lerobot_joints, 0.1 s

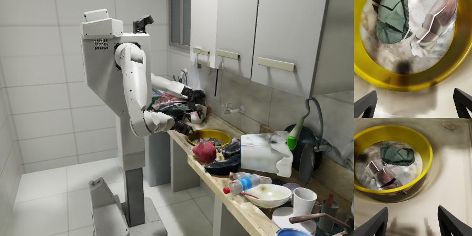R joints 18 -58 40 126 -45 -8 -40, 365 -189 102, 82 18 -54, 24 -97 4, 58. L joints 40 43 -69 -97 5 44 44, 530 78 76, 14 -33 -93, -99 -13 -10, 88. Torso joints -87. Base. Head 0 57. Camera -327 -1676 799, 35 87 -34, 93 -37 0
{"right_j1.pos": 18.2, "right_j2.pos": -57.6, "right_j3.pos": 39.6, "right_j4.pos": 125.7, "right_j5.pos": -45.2, "right_j6.pos": -8.4, "right_j7.pos": -39.6, "right_grip.pos": 64, "left_j1.pos": 40.2, "left_j2.pos": 43.1, "left_j3.pos": -68.8, "left_j4.pos": -96.7, "left_j5.pos": 5.4, "left_j6.pos": 44.4, "left_j7.pos": 44.4, "left_grip.pos": 98, "t1.pos": -86.9, "forward.pos": 0.0, "left.pos": 0.0, "turn_left.pos": 0.0, "pan.pos": 0.0, "tilt.pos": 57.5}

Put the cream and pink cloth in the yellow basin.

{"right_j1.pos": 18.2, "right_j2.pos": -57.6, "right_j3.pos": 39.6, "right_j4.pos": 125.7, "right_j5.pos": -45.2, "right_j6.pos": -8.4, "right_j7.pos": -39.6, "right_grip.pos": 65, "left_j1.pos": 37.7, "left_j2.pos": 48.7, "left_j3.pos": -66.5, "left_j4.pos": -104.5, "left_j5.pos": 4.8, "left_j6.pos": 46.4, "left_j7.pos": 39.3, "left_grip.pos": 100, "t1.pos": -86.9, "forward.pos": 0.0, "left.pos": 0.0, "turn_left.pos": 0.0, "pan.pos": 0.0, "tilt.pos": 57.5}
